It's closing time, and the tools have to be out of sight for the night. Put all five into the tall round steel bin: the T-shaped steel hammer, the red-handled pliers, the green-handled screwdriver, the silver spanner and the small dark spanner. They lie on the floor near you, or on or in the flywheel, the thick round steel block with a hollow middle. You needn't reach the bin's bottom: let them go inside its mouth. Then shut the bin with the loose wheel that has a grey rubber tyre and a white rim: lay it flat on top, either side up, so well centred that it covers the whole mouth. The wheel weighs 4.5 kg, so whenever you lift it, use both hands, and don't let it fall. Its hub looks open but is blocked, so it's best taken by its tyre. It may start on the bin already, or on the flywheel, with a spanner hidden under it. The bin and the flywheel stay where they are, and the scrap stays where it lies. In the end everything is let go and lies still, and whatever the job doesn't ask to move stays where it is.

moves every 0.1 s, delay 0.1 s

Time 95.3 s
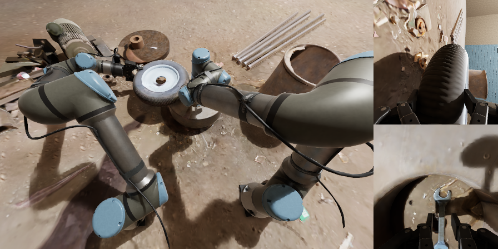C564 R514679380500600500410500455034 L430664423592535515535406506075

R501504499
R501504499
R501505500
R500505500
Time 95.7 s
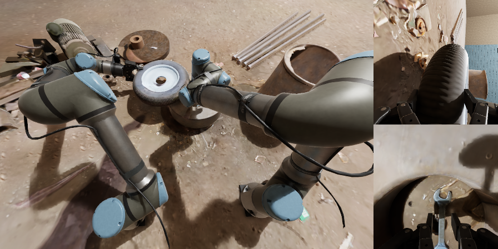C564 R514680380500600500410500455034 L430664423592535515535406506075

R500505500
R501504500
R501505500
R501505500
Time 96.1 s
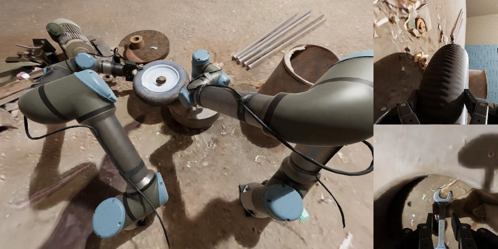C564 R514681380500600500410500455034 L430664423592535515535406506075

R501505499
R501503499
R501502499
hold
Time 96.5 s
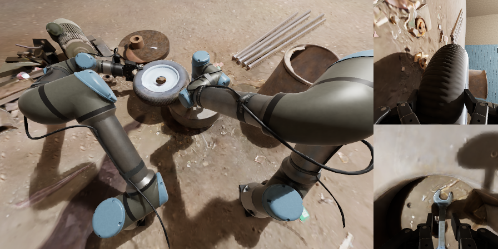C564 R514682380500600500410500455034 L430664423592535515535406506075

hold
hold
R500502500
R500502500
R500502500
R500502500
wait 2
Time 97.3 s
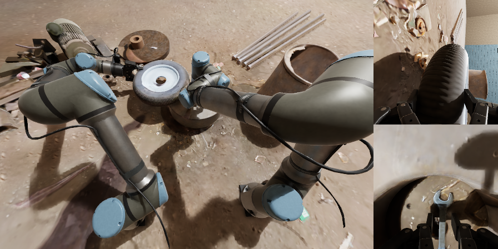C564 R514682380500600500410500455034 L430664423592535515535406506075

R500501500
hold
hold
R500501500
hold
R500502500
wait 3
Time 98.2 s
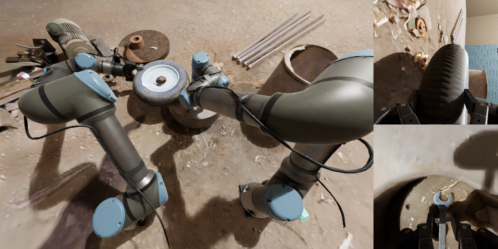C564 R514683380500600500410500455034 L430664423592535515535406506075

R500501500
hold
hold
R500501500
hold
hold
R500501500
hold
hold
R500501500
hold
R500502500
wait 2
R500500500
hold
R500499500
hold
R500498500
R500496500
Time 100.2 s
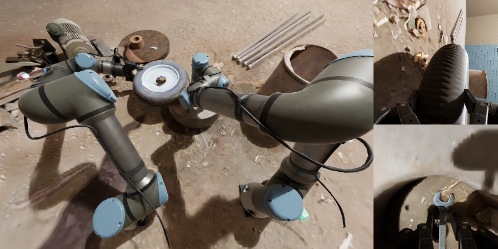C564 R514684380501600500410500455034 L430664423592535515535406506075

R500496500
R499496500
R499497501
R499497501
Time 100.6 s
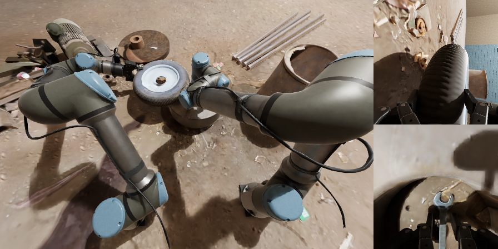C564 R514684380501600500410500455034 L430664423592535515535406506075

R499498501
R499498501
hold
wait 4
R500500500500500500466
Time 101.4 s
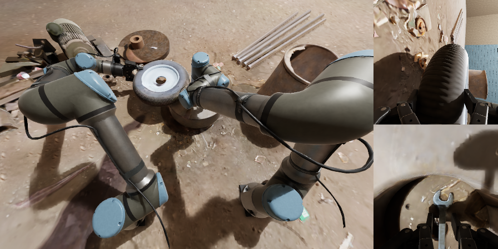C564 R514683380500600500411500455034 L430664423592535515535406506075

R500500500500500500466
R500500500500500500468
R500500500500500500483
R500500500500500500489
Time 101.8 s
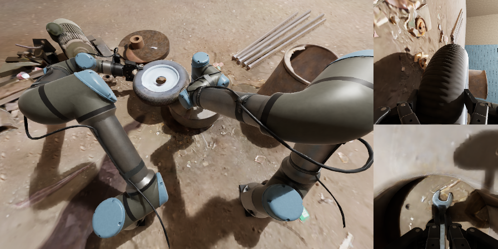C564 R514683380500600500411500455011 L430664423592535515535406506075

R500500500500500500489
R500500500500500500489
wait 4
R505489501
R510478502
R518458504
R523447505
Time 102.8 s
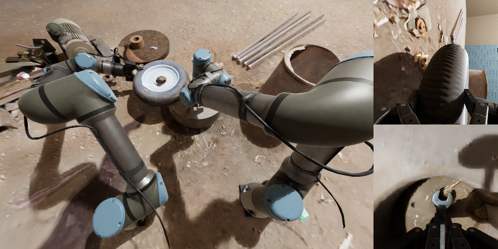C564 R516678380501600500410500455011 L430664423592535515535406506075

R529440506
R532442506500498500490
R538449504501490498490
R543455503501483496490
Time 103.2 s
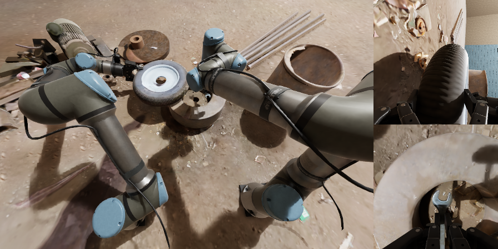C564 R526658382501600500411501454011 L430664423592535515535406506075

R548461502502478495490
R549462502502478495490
R550462501502477495490
R550462501502478495490
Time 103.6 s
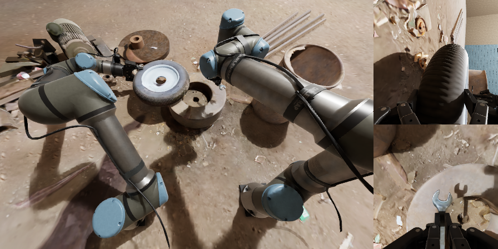C564 R543644383506600503426507433011 L430664423592535515535406506075

R550462502501478495490
R550463502502478495490
R550462502502478494490
R550462501502478494490
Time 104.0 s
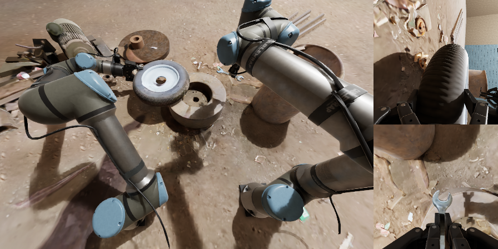C564 R561630384511599507448512415011 L430664423592535515535406506075

R550462502501478494490
R550463502501478495490
R550463502502478495490
R550462501502478495490
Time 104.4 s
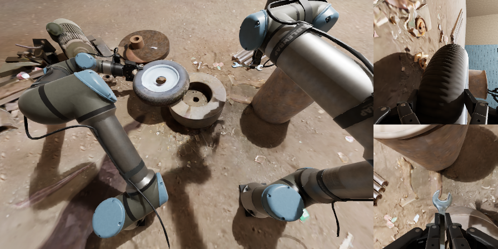C564 R578616384515598513474517405011 L430664423592535515535406506075

R551462501502478494490
R551463502501478495490
R551464502501478495490
R551464502501477495490
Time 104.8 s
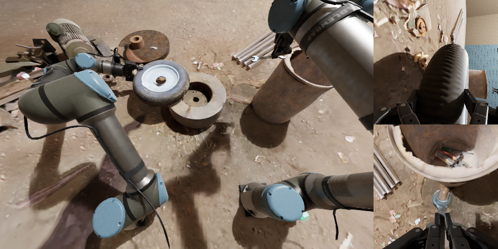C564 R597603385517597519502519402011 L430664423592535515535406506075

R551464502502478494490
R551465502502478494490
R551465503502478495490
R551466503501478495490
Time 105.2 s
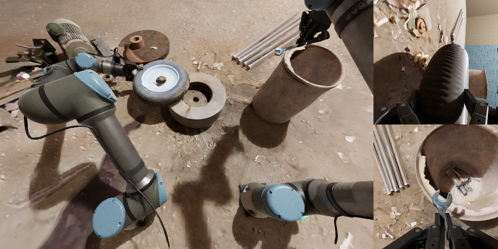C564 R615590385517595527530520407011 L430664423592535515535406506075

R552468503501478495490
R552469503501478494490
R534481502501486497490
R514492502500494498490
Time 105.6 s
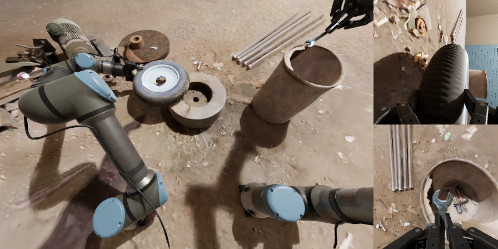C564 R633577386515593533555519419011 L430664423592535515535406506075

R500502501
R500502501
hold
hold
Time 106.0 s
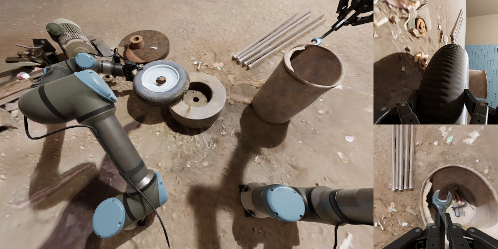C564 R635577386515593533558519420011 L430664423592535515535406506075

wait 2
R510532506497500502490
R531602511489499504490
R549666505483499508490
R537626498487500506490
R524586490492501505490
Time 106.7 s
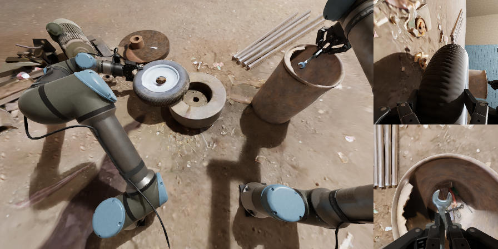C564 R646614389510597520557511419011 L430664423592535515535406506075

R508530495497500501490
R507524496
R500499501
hold
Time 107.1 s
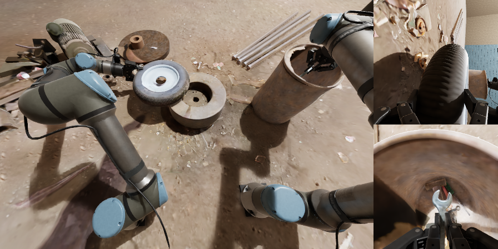C564 R650628387507598516557509418011 L430664423592535515535406506075

hold
hold
R500499500500500500540
R500499500500500500540
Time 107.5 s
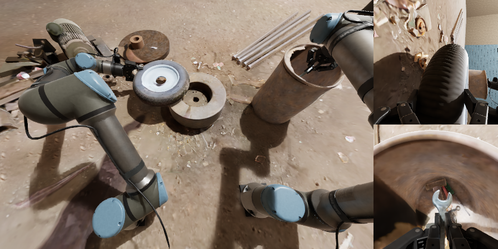C564 R650628387507598516557509418011 L430664423592535515535406506075

R500498500500500500540
R500498500500500500540
R496488500501500500540
R493478500502500499540
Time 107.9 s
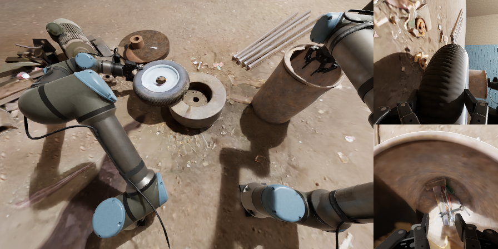C564 R650627387507599516557509418052 L430664423592535515535406506075

R486458500505500498529
R482445500506500497518
R470441501509498503506
R461446502510496508500
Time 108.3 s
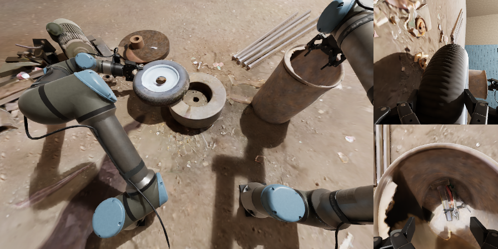C564 R644613387509597521557512419087 L430664423592535515535406506075

R450455503512494514500
R446458504512492515500
R443461504513492516500
R443462503513492516500
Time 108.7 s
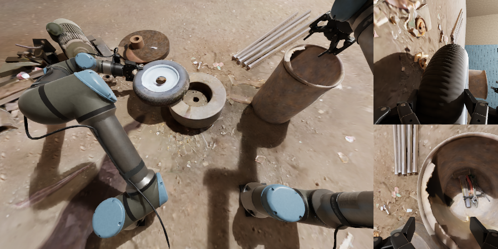C564 R627597388492594534560532427087 L430664423592535515535406506075

R443462503513492516500
R444462503512492517500
R464475502507495511500
R484488501503498505500
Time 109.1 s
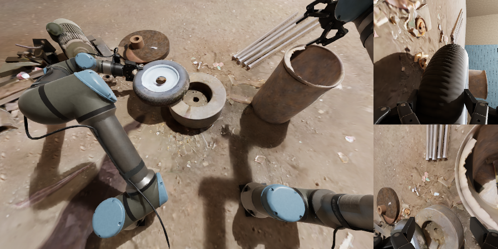C564 R607584390470584546558554439087 L430664423592535515535406506075

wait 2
R498501502
R494505507
R487512516502499500500
R479521524503499501500
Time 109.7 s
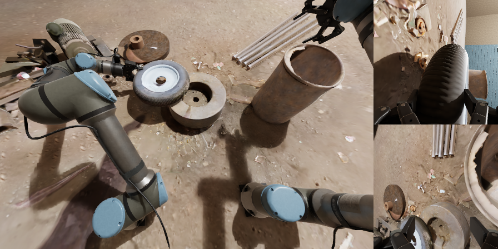C564 R604583391468582547557557441087 L430664423592535515535406506075

R471528531504499502500
R463534534504499502500
R455539537504498502500
R447543536505497503500
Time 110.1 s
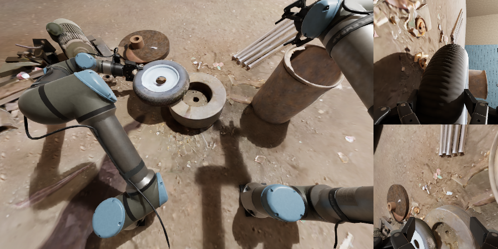C564 R593593402465579551557561445087 L430664423592535515535406506075

R441547535505497504500
R435550530505497505500
R430552524505497505500
R426553517506497506500
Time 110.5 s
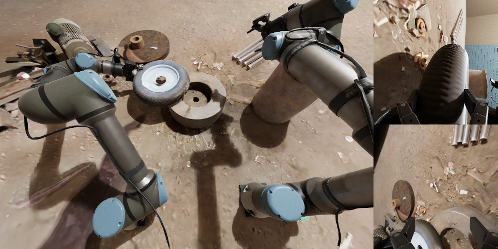C564 R572610414460574554556567451087 L430664423592535515535406506075

R425552509506497507500
R425551502505496508500
R426549494504496508500
R429547487504496508500
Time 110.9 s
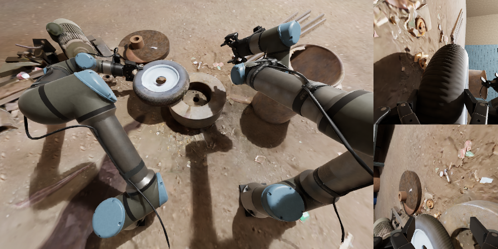C564 R545628417451566557552575459087 L430664423592535515535406506075

R433544480504496508500
R439540475504496508500
R445535472503496508500
R452530471502497507500
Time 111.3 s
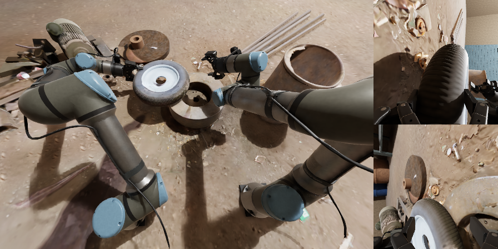C564 R521643410442557558546582466087 L430664423592535515535406506075

R460525472501497507500
R467521473501497506500
R475517477501497505500
R481512482501498504500
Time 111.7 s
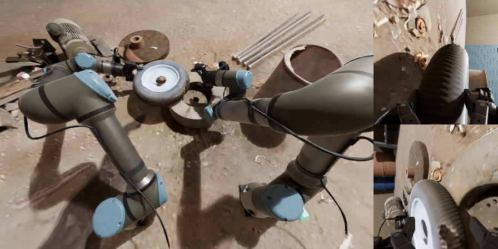C564 R507652400435551557540586469087 L430664423592535515535406506075

R489507489
R495503495
R499502498
hold
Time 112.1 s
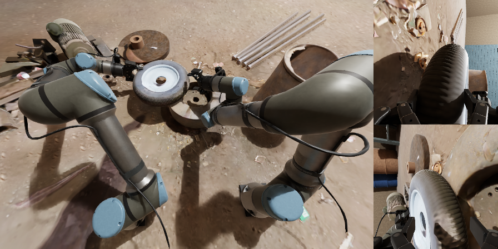C564 R503654397433548556538587470087 L430664423592535515535406506075

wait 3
R490508504
R471523511
R463529514
R475521509
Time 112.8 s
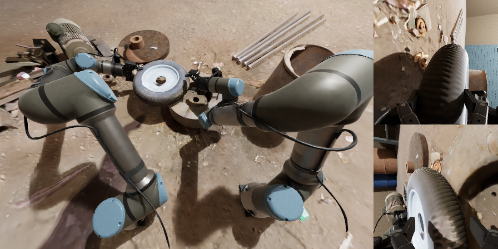C564 R497659399433549556538587470087 L430664423592535515535406506075

R492506503
hold
hold
hold
R500499500500500500477
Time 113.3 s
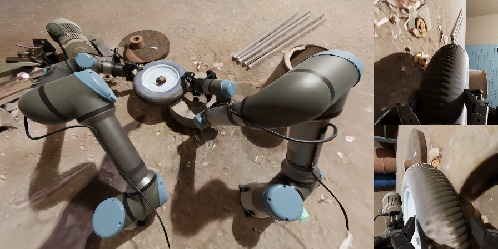C564 R493662400433549556538587470087 L430664423592535515535406506075

R500499500500500500477
R500499500500500500479
R500501500500500500490
R500501500500500500490
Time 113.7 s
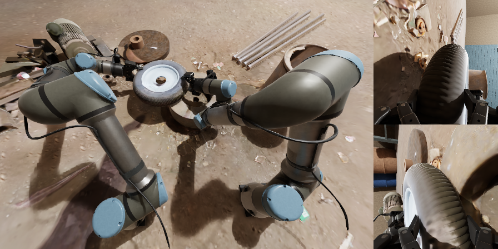C564 R493662400433548556538588470074 L429664423592535515535406506075

R500501500500500500490
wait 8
R500497500 L499496500
R500493500 L499491500
R503486499 L502484500
R506479499 L505479500
R515475499 L514474500
R521475498 L520474499
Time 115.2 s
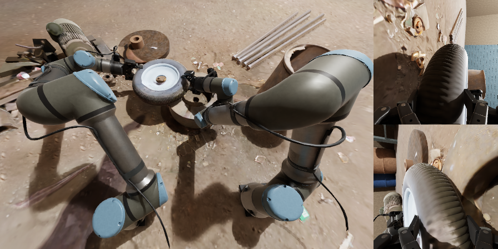C564 R494658400433549556538587469074 L430660422592535515535406507075

R528474498 L528474498
R530474497 L529474497
R533473497 L531473497
R533473497 L532473497
